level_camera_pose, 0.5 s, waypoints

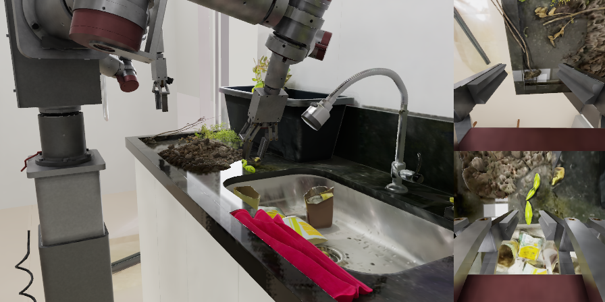R 76 270 1080, -19 91 36, 91 3 41, 37. L -249 206 1499, 4 100 -2, 39 -3 -92, 82. Camera 326, 0 24 97, 100 0 0
R519568520481591536591503541037 L438552625504600498539497408082

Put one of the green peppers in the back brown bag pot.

R517576524481591537593504538032
